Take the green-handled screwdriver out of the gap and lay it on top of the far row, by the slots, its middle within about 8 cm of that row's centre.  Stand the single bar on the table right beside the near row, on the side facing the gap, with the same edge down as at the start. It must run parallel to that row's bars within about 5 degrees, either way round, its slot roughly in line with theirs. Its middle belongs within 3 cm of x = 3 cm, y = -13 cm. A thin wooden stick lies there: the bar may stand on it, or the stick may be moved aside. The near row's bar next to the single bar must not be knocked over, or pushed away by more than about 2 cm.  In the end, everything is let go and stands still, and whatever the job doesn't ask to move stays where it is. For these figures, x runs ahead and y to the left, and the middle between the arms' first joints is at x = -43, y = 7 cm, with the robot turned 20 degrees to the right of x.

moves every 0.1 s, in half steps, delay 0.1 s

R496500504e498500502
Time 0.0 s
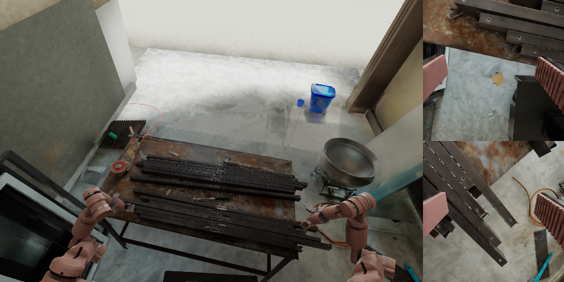C549 R619762355499596529578483560081e647733306 L399763365500597525600501498082e375736320

R483494521502496506500e490500509 L504498502
R466492538503492514500e481502513 L504498502
R449490551503490518500e471502520
R435490563503488522500e461500526
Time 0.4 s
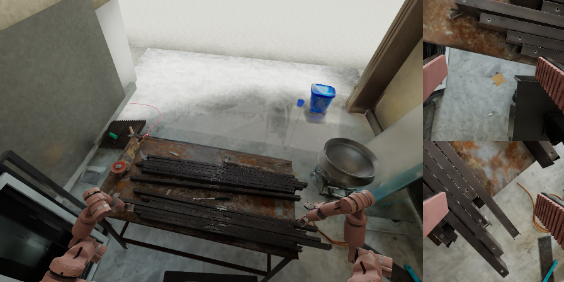C549 R611762363487595529577491564081e642734308 L399763365500597525600501498082e375736320

R424490576503486526500e453500528
R414490582505486526500e446498533
R408492583505484526500e440494535
R396494583505480526500e432490538
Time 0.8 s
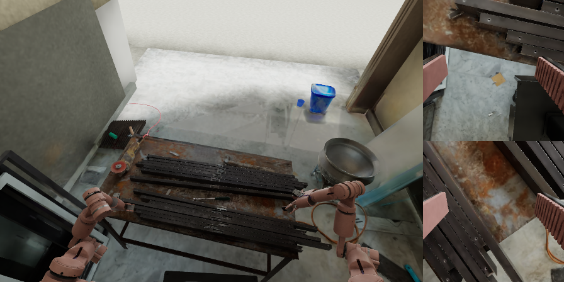C549 R592761380466589529570504572081e630733314 L399763365500597525600501498082e375736320

R392500580505478522500e430484538
R382506576505478518500e426478538
R379508566505476514500e426474534
R370514551505474512500e424470532
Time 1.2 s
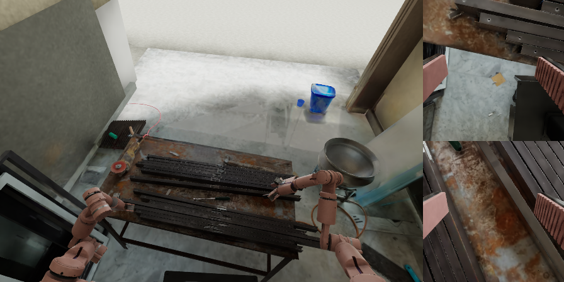C549 R571764394452584524557510581081e617730320 L399763365500597525600501498082e375736320

R370518539506474508500e425470524
R373522525506472504500e429468522
R378522512508470502500e433464517
R388522502508472498500e439466513
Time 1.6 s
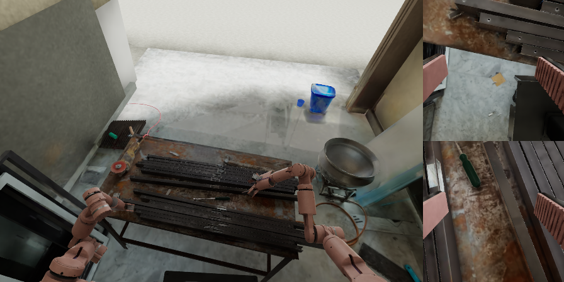C549 R541772399445582516537507593081e601723325 L399763365500597525600501498082e375736320

R402520493508474496500e444468511
R419514492508476496500e454472506
R435512489506482496500e464476504
R451506490506486498500e474484501
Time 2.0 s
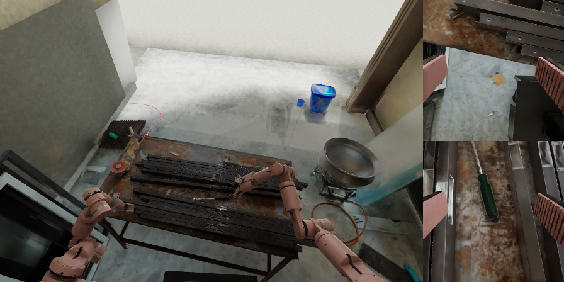C549 R525777396445583510522503597081e592718327 L399763365500597525600501498082e375736320

R474500497506490500500e486490501
R490494505e496494502
R498492506
R500492506
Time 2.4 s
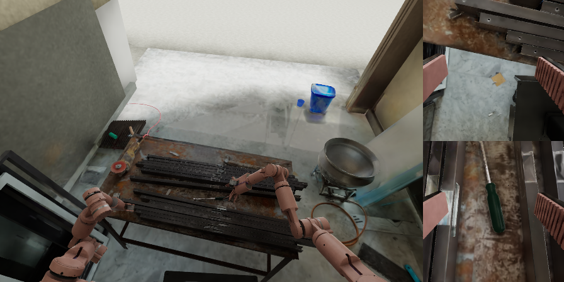C549 R523778395445583510520502598081e590717327 L399763365500597525600501498082e375736320

R500492506
R500492506
R500492506
R498496504
R500496502
R500498502
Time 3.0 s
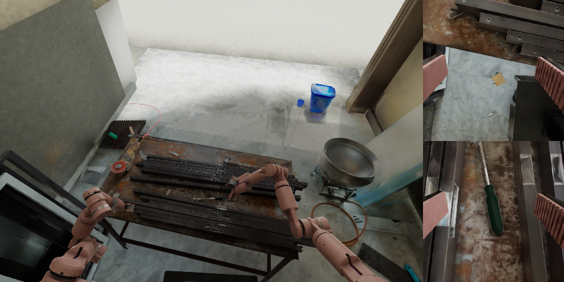C549 R523777396445583510519501598081e590717327 L399763365500597525600501498082e375736320

hold
hold
hold
hold
R498506500500500498460
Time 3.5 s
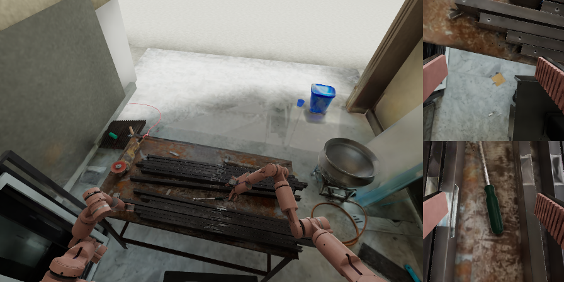C549 R523777396445583510519501598076e589717327 L399763365500597525600501498082e375736320

R496512502500500498460
R494518502500500500470
R494520500500500500489
R496520500
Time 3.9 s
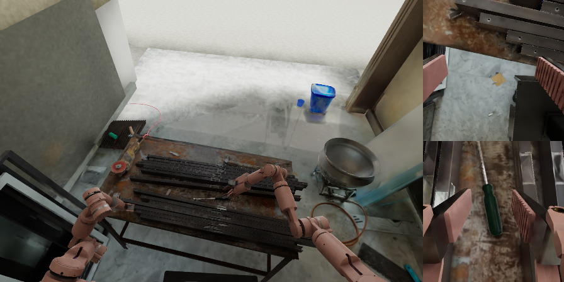C549 R522781397446583511519500598041e589716327 L399763365500597525600501498082e375736320

R496520502
R496522502
R496522500
R498520498
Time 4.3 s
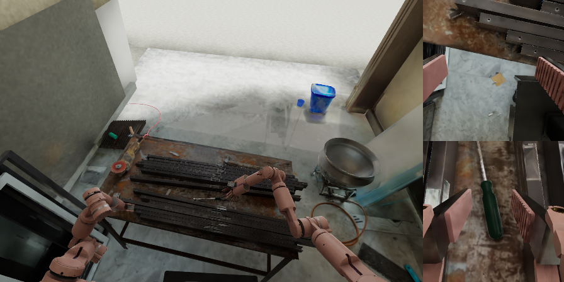C549 R521785397446583510519500598041e588716327 L399763365500597525600501498082e375736320

R500520498
R500522500
R500522500
R500522498
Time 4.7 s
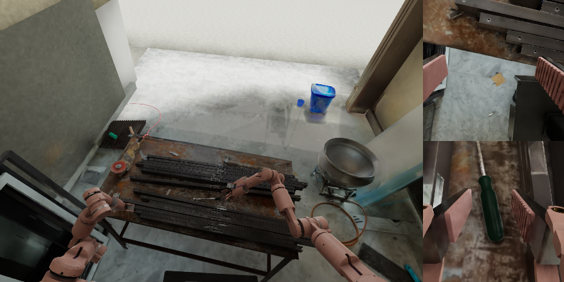C549 R521789397446583511519500598041e588716327 L399763365500597525600501498082e375736320

R498522498
R498518500
R500514500
R500510500
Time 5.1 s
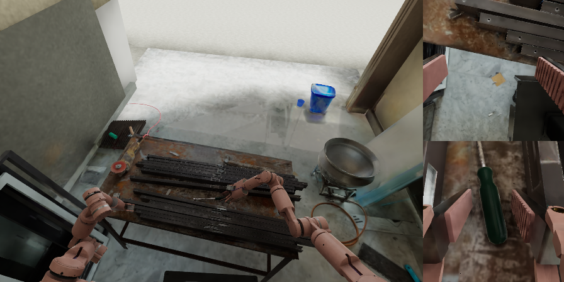C549 R521793397446583510519500598041e588715327 L399763365500597525600501498082e375736320

R500508498
R500502500498502500473
R500502500498502500473
R500500500500500500482
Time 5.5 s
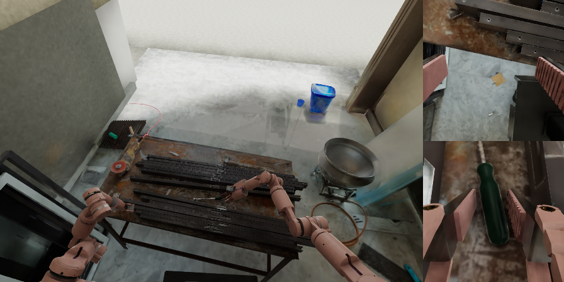C549 R521794397446583510520501598026e588715327 L399763365500597525600501498082e375736320

R500500500500500500488
R500500500500500500488
R500500500500500500488
R500492500
R500482500
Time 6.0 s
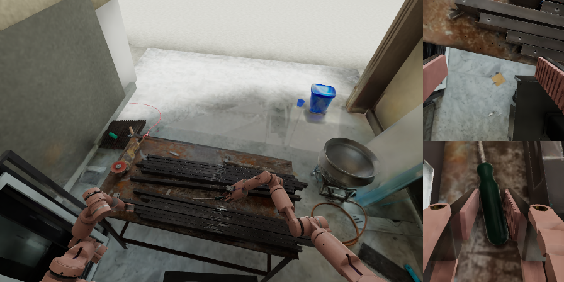C549 R521793397446583510520501598026e588715327 L399763365500597525600501498082e375736320

R500456500
R500436500
R501430510
R503430518
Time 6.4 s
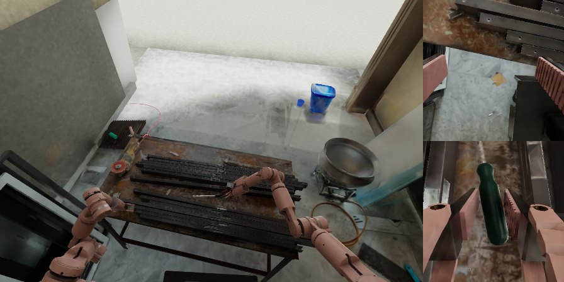C549 R521782397446583510520502598026e588715327 L399763365500597525600501498082e375736320

R503460512
R502488506
hold
hold
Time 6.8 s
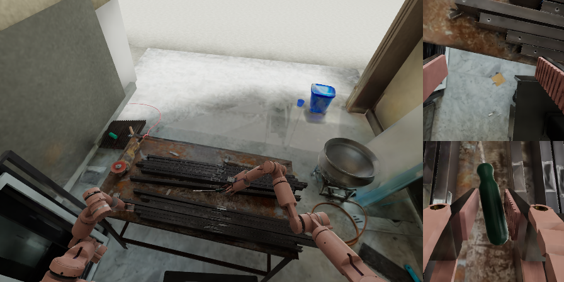C549 R521776399445583511520501598026e588711329 L399763365500597525600501498082e375736320

hold
R502504508500506500490e500500500
R510510532500520498490e496498500
R519516557498536496490e492492500
R528518573498550496490e490490503
R532514578500556498490e490494501
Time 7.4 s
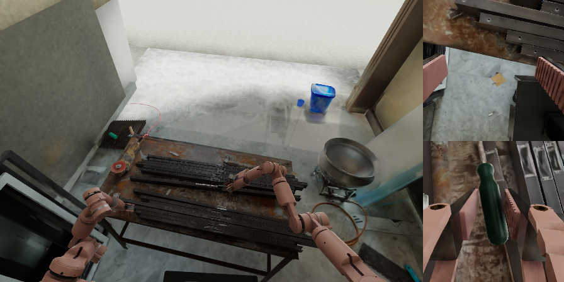C549 R527780412454585526550501587026e587710329 L399763365500597525600501498082e375736320

R534514576502554502490e490494499
R529508567504546504490e490494501
R523504549502536502490e492492500
R514502529502522502490e494490502
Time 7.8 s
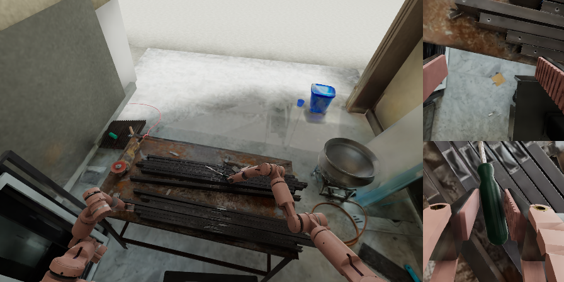C549 R533782425463584541575500567026e585709329 L399763365500597525600501498082e375736320

R503498512502506502490e498500500
hold
hold
hold
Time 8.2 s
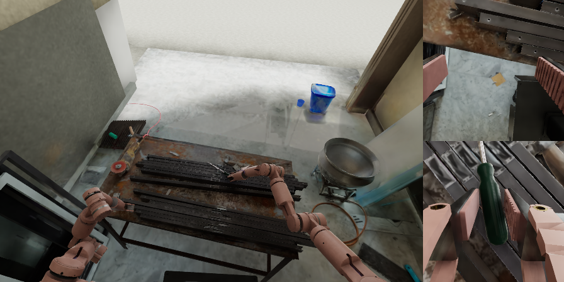C549 R533782426463583542576500565026e585709329 L399763365500597525600501498082e375736320

hold
R500508500
R500514500
R500514498
R500510500
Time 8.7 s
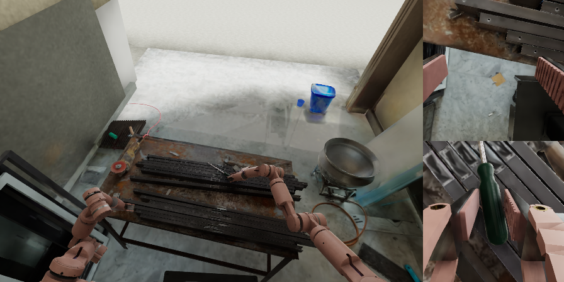C549 R533784426464583542576500565026e585709329 L399763365500597525600501498082e375736320

R500504500500500500514
R500502498500500500512
R500498500500500500510
hold
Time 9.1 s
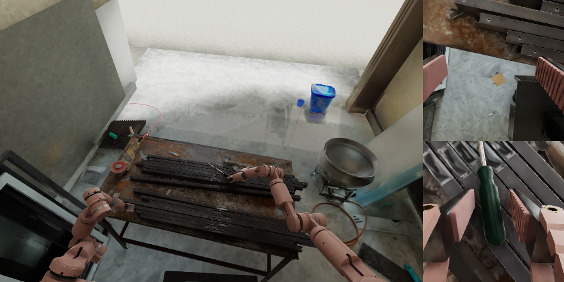C549 R533784426464583542575500566036e585709329 L399763365500597525600501498082e375736320

hold
hold
hold
R500484500
R500468500
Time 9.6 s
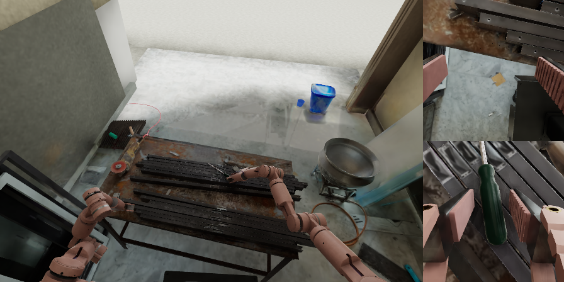C549 R533782426463583542576500565036e585710329 L399763365500597525600501498082e375736320

R510446491
R515426483
R509458490
R502492498
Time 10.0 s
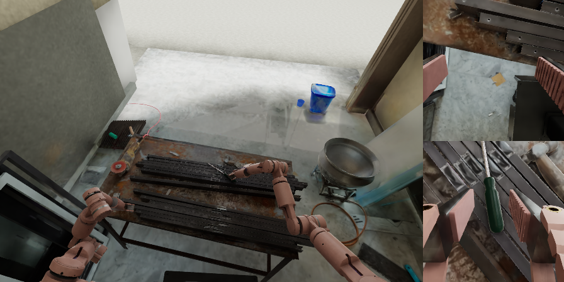C549 R534771424463583542575500566036e585712328 L399763365500597525600501498082e375736320

R502502500
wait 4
R502502498e502500500
R512508493498494498500e508502502
R523516487498484494500e516502505
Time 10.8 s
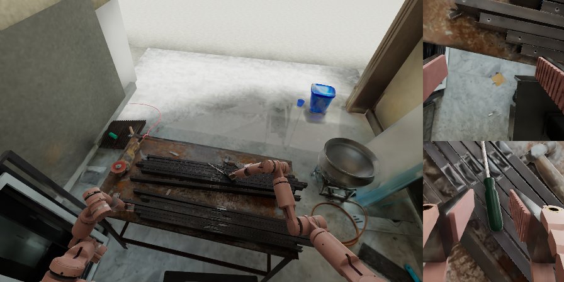C549 R536773423463584541574500567036e587713328 L399763365500597525600501498082e375736320

R531520482498478494500e526506507
R539524478498474496500e534508506
R547526472498468494500e540510506
R550524467500466496500e542510506
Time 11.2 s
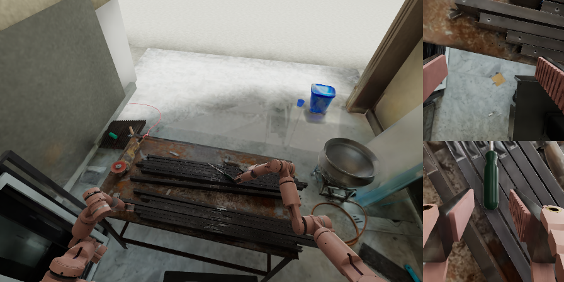C549 R545778417458586530555498583036e594715329 L399763365500597525600501498082e375736320

R550520467502464498500e544512504
R552518465502464498500e546506506
R548512467502466500500e544502504
R547508470504466502500e540502504
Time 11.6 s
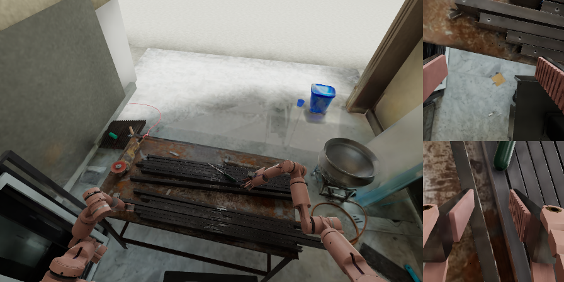C549 R555781409452585519530496595036e603716330 L399763365500597525600501498082e375736320

R541502474504470504500e536502502
R533500478504478504500e532502500
R525500485504484502500e524504499
R516502491502490500500e514500499
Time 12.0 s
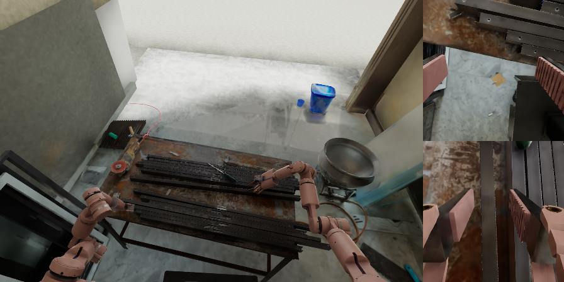C549 R560781405447584513515494599036e609717330 L399763365500597525600501498082e375736320

R506500498e504498500
hold
hold
hold
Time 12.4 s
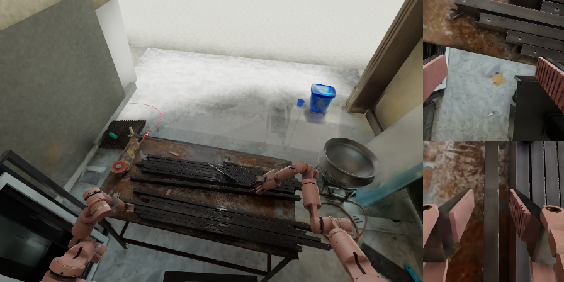C549 R561782405447584512514494599036e610717330 L399763365500597525600501498082e375736320

hold
R498506500500498500496
R498512498
R498516498
R498520500
R498520500
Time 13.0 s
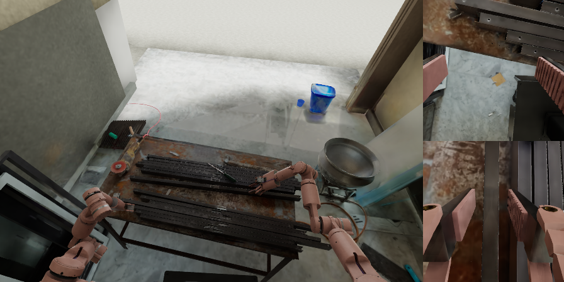C549 R561785405447584512513494599034e610717330 L399763365500597525600501498082e375736320

R500520500500500502500
R500510498
R500510498
R500514500
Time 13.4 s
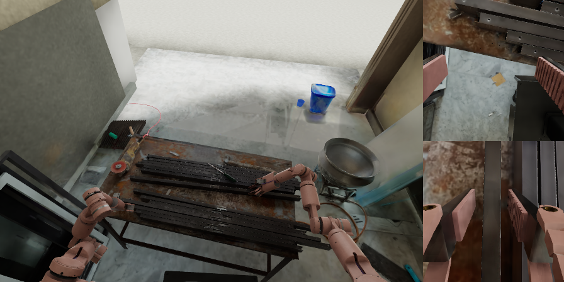C549 R561788405447584512513494599034e609717330 L399763365500597525600501498082e375736320

R500512500
R500512500
R500512500
R498512498
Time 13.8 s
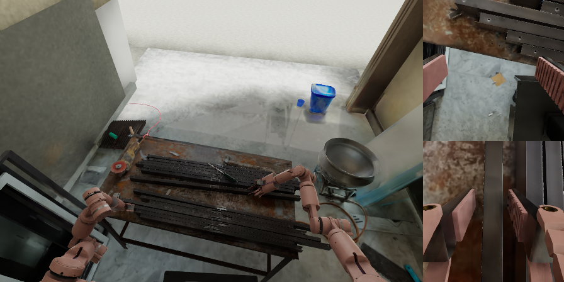C549 R561791405446584512513494599034e609717330 L399763365500597525600501498082e375736320

R498508500
R500508500
R500508500
R500506500
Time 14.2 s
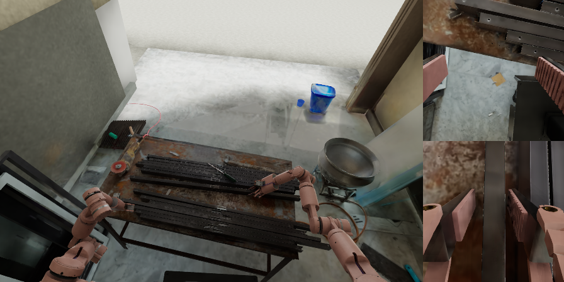C549 R561793404446584512513494599034e609717330 L399763365500597525600501498082e375736320

R500504500500500500478
R500502500500500500478
R500500500500500500486
R500500498500500500493
